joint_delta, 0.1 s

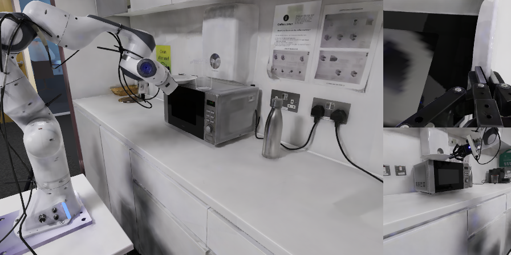R joints -7 -20 2 -137 94 136 -23, 585 77 277, 71 63 -31, 22 22 95, 5. Camera -81 -937 483, 58 74 -35, 78 -62 0

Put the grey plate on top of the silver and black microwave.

R498535499530531506480495
